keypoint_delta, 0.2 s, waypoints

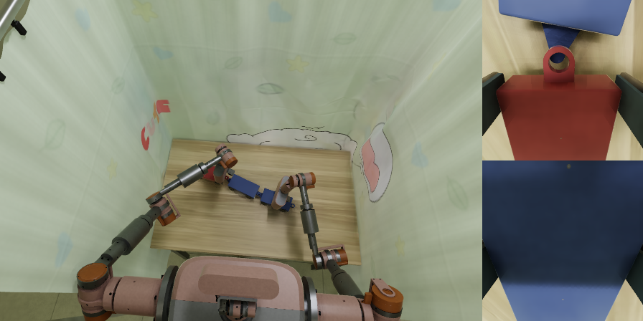R 178 1364 433, -15 99 5, -35 0 -94, 72. L -81 1337 548, -1 100 -1, -30 -1 -95, 72. Camera 1399, 1 90 43, 100 -1 0

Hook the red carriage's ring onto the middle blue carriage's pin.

R500500500494500483506500517 L500500500506501518495500483
